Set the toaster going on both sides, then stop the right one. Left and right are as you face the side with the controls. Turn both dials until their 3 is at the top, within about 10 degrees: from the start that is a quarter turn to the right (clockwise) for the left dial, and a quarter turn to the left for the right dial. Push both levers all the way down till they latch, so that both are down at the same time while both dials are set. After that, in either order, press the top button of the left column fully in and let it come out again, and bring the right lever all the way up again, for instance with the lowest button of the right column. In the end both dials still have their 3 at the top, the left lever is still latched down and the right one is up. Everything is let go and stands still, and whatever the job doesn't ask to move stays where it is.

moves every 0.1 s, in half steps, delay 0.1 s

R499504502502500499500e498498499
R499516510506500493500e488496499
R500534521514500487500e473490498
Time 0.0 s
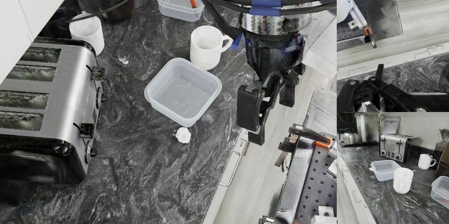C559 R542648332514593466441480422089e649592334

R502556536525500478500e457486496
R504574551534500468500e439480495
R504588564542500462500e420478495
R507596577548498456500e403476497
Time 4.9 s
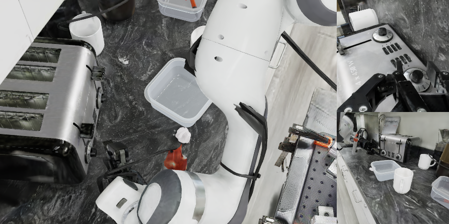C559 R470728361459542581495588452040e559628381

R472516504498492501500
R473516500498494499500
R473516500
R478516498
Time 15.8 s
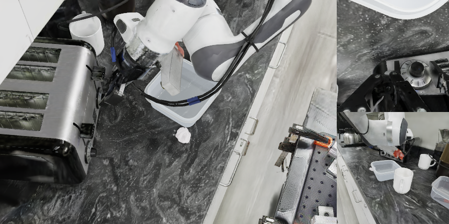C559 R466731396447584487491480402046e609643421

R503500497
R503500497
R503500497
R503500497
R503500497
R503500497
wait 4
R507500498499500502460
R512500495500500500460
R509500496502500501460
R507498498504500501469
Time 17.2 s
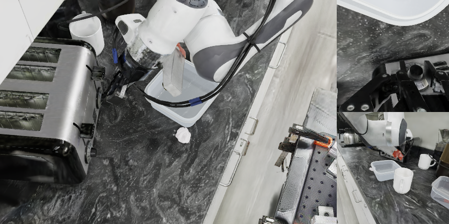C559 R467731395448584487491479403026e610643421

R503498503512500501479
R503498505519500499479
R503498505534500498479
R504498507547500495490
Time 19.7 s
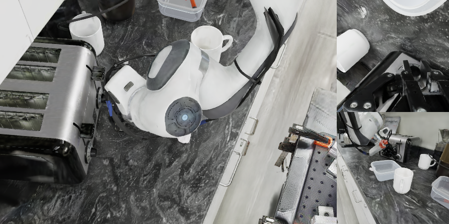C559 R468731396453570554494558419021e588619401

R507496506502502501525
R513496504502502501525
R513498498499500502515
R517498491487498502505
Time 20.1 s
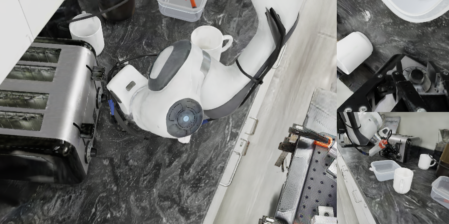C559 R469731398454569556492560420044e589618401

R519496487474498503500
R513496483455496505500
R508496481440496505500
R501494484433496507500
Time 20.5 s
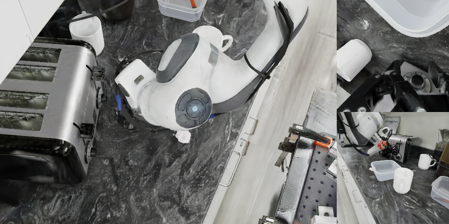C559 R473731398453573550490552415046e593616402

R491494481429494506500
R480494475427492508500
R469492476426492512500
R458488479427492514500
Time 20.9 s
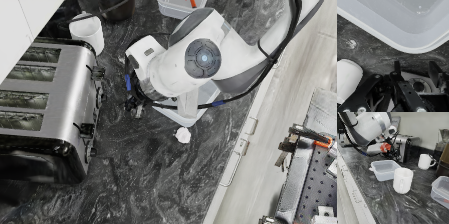C559 R478732398454585527488524404046e603619408

R451486482427492516500
R444484486437492517500
R439484488446492520500
R434482491461492518500
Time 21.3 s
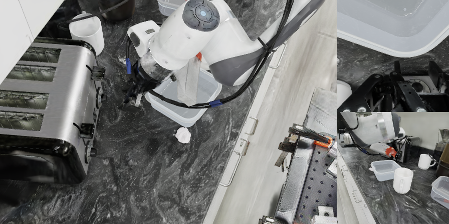C559 R477733396454589502487495401046e609628415

R433482493472492517500
R440478497480494517500
R448478499485494514500
R454478499490494514500
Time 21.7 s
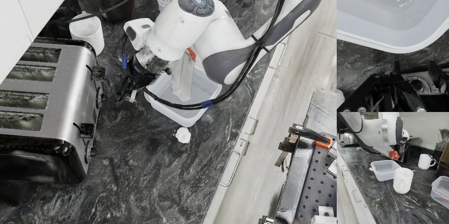C559 R474734395452587492488484402046e610636419

R458478500490494512500
R460478501492494512500
R462478503492494512500
R466482502495496511500
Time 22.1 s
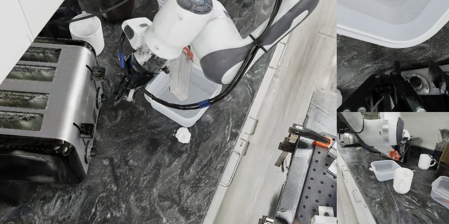C559 R472733395450586490489482402046e610638420

R477490500495496509500
R488498497496498505500
R497500497
hold
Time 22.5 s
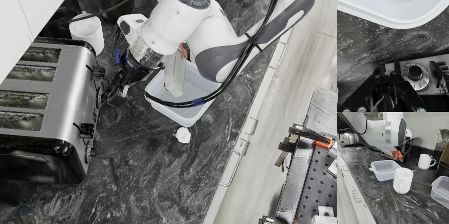C559 R468731395447584487491479403046e610641421

hold
R503498503
R503498503
R503498503
R505500504
R505500504
R505500504
R505500504
R505500504
R504500501
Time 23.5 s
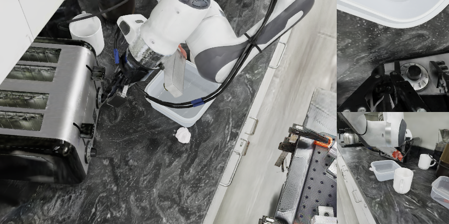C559 R468731395447583486491479403046e610642421

R504500499
R504502499
R503502497
R503504497
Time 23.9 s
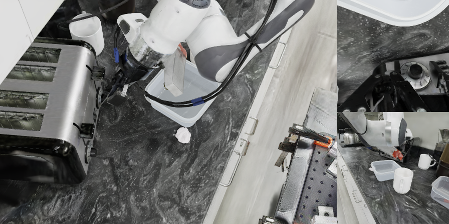C559 R468731396447584487491480402046e610641421

R503504497
R503502497
hold
hold
hold
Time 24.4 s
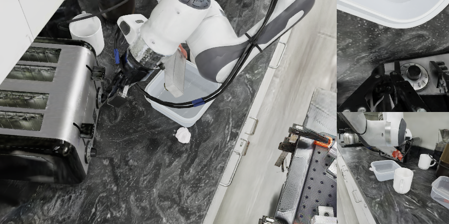C559 R468731395447584487491479403046e610641421

hold
R501500502500500500460
R501500502502500501460
R502500501502500501460
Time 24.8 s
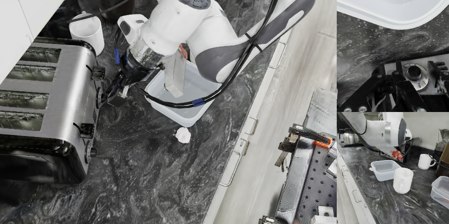C559 R468731395447584487491479403036e610641421

R502500501502500499469
R501500504511500499479
R501500504520500497480
R500500506532500497480
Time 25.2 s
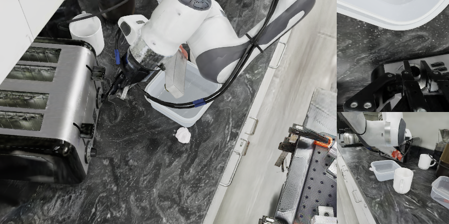C559 R468731395447584488491481402020e609640420

R500500506543500496490
R500500508552500492490
R502500509559500490490
R502500509564502489490
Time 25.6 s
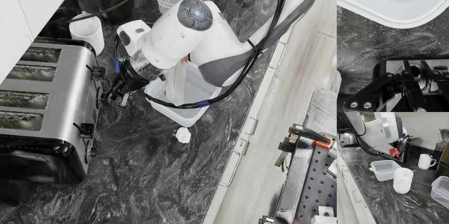C559 R468731395447585503491499400020e605633417

R502500509565502490490
R501500511565502492490
R501498511565502492490
R501498511560502493490
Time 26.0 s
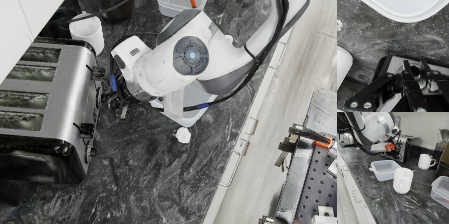C559 R468731396450581529492529405020e598623409

R501498511556502494490
R502498509539502495490
R502500509524502497490
R502500509513502500490
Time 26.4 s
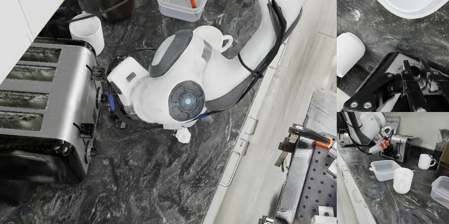C559 R468731396452573548493551415020e591618402

R502500509508502500490
R502500509506502500490
R502500509506502500490
R502500509
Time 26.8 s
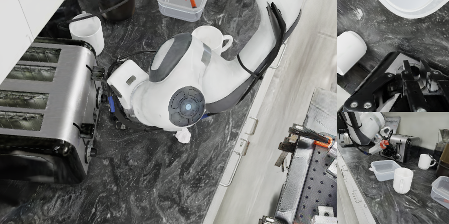C559 R468731396452572550493554416020e590617401

R502500509
R502500509
R502500509
R502500509
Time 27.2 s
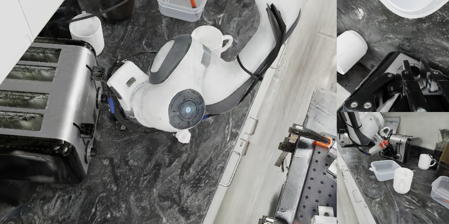C559 R468731396452571551493555417020e589617401

R502500509
R502500507502502501526
R504500507502504501526
R508500507500504500526
R512500495498500499516
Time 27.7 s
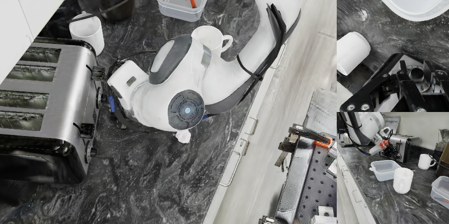C559 R469731398453571553492556418035e590617401

R521500485496498499506
R529496479
R532472462484498499500
R532448447471500498500
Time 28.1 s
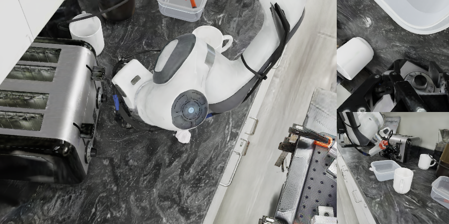C559 R472731399454571554492557418047e592616401

R522428433455500497500
R510418430447498495500
R493408423442496493500
R482402418439496495500
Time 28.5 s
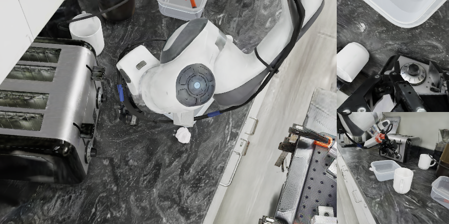C559 R476723393458580541489541409047e599611400

R466394409444494498500
R453384405449492502500
R441390395453492503500
R438398390457492504500
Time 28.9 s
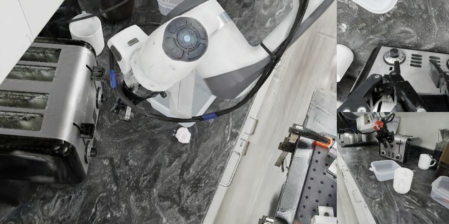C559 R475710381462590523488519403047e605609399

R443422398465492504500
R447442405472492504500
R456460424478492504500
R461470441482494503500
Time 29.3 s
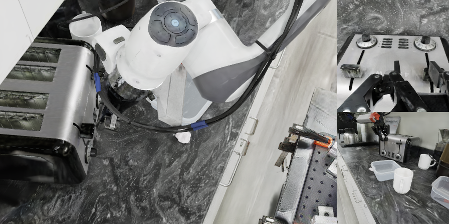C559 R470702367461591511489507401047e603610400

R467472463486496504500
R471472479488498505500
R474474490488498505500
R474474495489500503500
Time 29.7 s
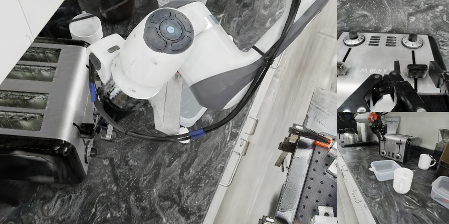C559 R469702362461592508491505401047e601611400

R474474495489500503500
R475474493489498503500
R477476493491498504500
R486484492493496502500
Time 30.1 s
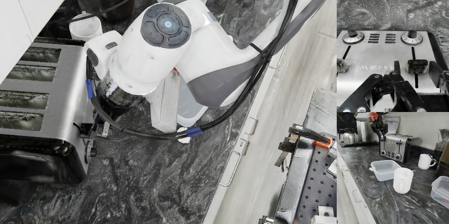C559 R467700362460591507489503401047e600612401

R493490494
R499496496
hold
hold
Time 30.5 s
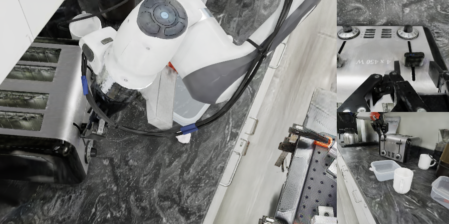C559 R465699361459591503491499400047e600614402

hold
hold
hold
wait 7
R498512499502500501460
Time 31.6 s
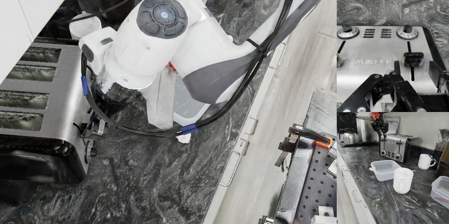C559 R466699361459591503491500400047e600614402

R495524494502500501460
R495544494500500500460
R493560494500502500468
R493572496499502504479
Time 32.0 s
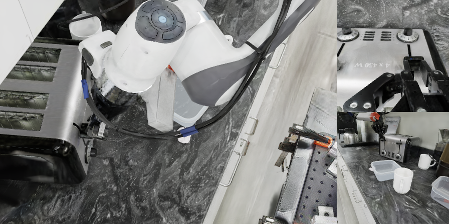C559 R466702361461592504492501400016e598614402

R489576495498502506489
R490572497498502506500
R492566498496502505500
R492556498496502505500
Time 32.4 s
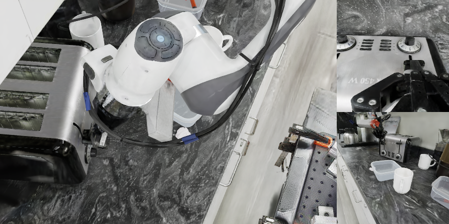C559 R466710361461592505492502400000e595615402

R493550496496502505500
R493544496494502505500
R493542494494502505500
R494538492494502505500
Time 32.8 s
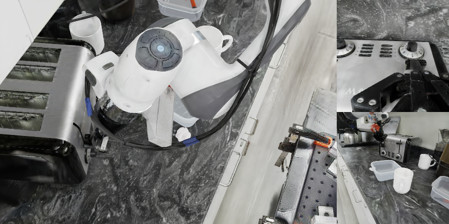C559 R466714361461592506492503400000e593616402

R494538492494502505500
R495538490493500504500
R495538490493500504500
R495534490493500504500
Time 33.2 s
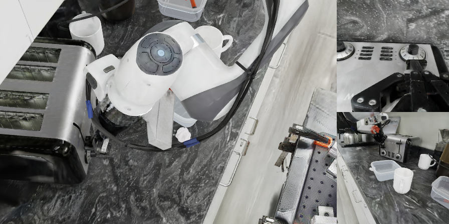C559 R466717361461592507492503400000e592616402

R495530490493502504500
R495528490493502504500
R495526490493502504500
R495522490493500504500
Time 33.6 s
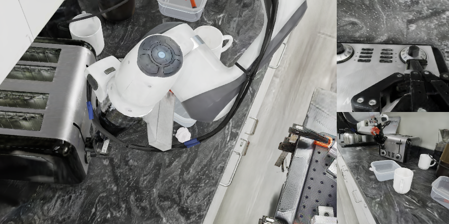C559 R466718362461592506491503400000e592617402

R495518490495500503500
R495512490
R495512490
R495512490
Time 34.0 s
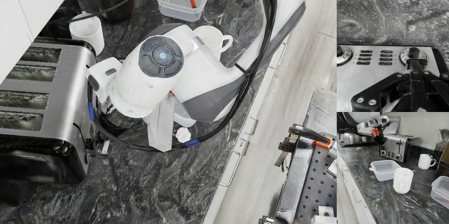C559 R466719362460592505491502400000e592618403

R502490509
R510468530
R514436558
R521408579
R519394597
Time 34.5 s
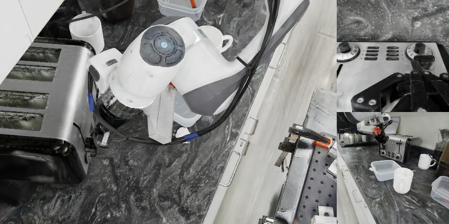C559 R465715366459591505490501401000e596617404

R520388604
R514414600
R510440595
R506468579499494498500
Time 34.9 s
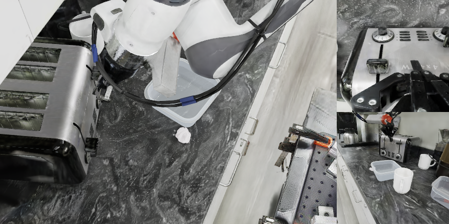C559 R467701383458591506489501401000e606616406

R503482568497494497500
R504500545497494497500
R502516528497496497500
R502534513497496497500
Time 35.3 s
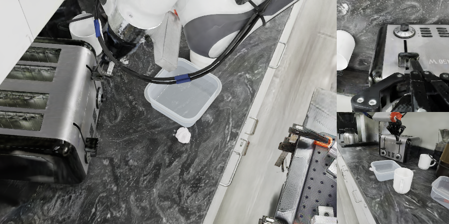C559 R468700394459591506489501401000e610618408

R501546504e492530521
R496556501e487534521
R493564496
R493566496
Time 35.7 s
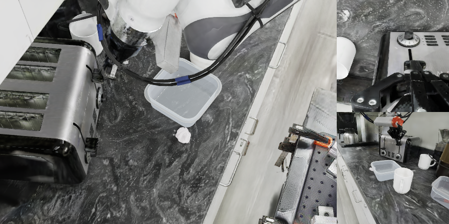C559 R469706396460592505490501400000e609621410

R495562496
R495550496
R495542496
R495534496
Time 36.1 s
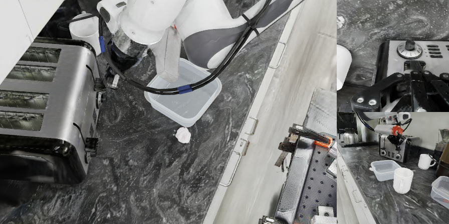C559 R469714396461592505491501400000e607624412

R495528496
R495524496
R495522496
R495522496
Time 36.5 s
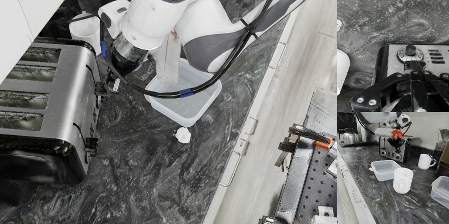C559 R469718396460592505491501400000e606625413

R495522496
R495518496
R495514496
R495510496
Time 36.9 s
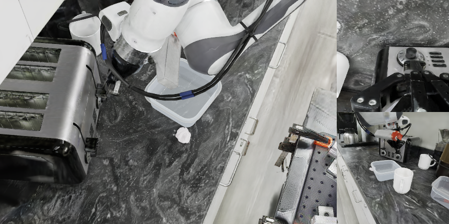C559 R469719396460592505491501400000e606626413

R495510496
R495510496
R495510496
R495510496
R495510496
R500492485498500506500
R505474476499500510500
R511480443500500523500
R518488411501500534500
R524512397501500534500
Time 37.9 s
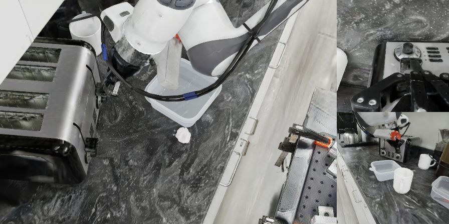C559 R468717393454589505491501400000e606626413

R525528399499500531500
R518540416501502525500
R504544428500502521500
R490536443499500516500
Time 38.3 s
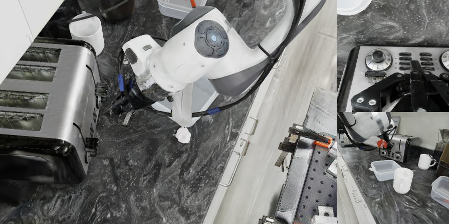C559 R470723380441581507491502400000e606626413

R478524456496500513500
R475510472495500509500
R473500486496502505500
R470494495
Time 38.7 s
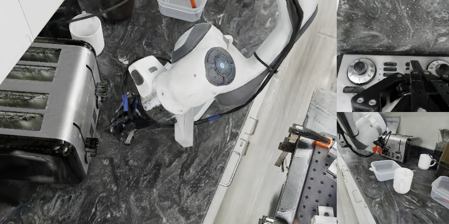C559 R470728373437578506492501400000e603629414

R471492498
R471492498
R473494498
R478494498
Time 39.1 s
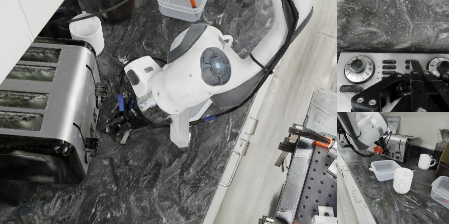C559 R467728373437577506492500400000e601630414

R482494499
R486494498
R488494497
R490496497
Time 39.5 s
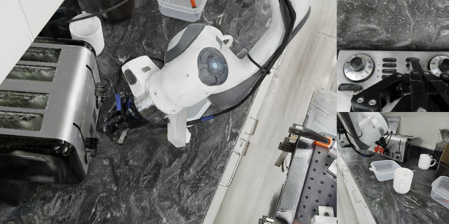C559 R466728374436577506491500400000e600631414

R490496497
R490496497
R492496498
R495496496
R499496498
